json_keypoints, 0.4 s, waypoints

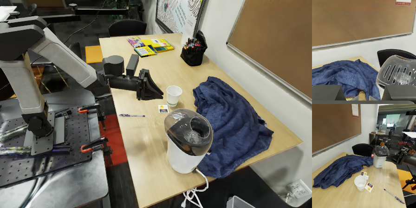R 467 -84 251, 88 -47 -2, -47 -88 -5, 19. Camera 252 -480 662, 31 62 -72, 92 -38 7
{"arm": {"points": [360.8, -27.0, 253.8, 475.7, -66.4, 252.4, 457.4, -100.6, 250.5]}}

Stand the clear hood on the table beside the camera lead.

{"arm": {"points": [376.4, -40.1, 205.6, 485.0, -94.5, 208.8, 462.5, -125.8, 207.1]}}
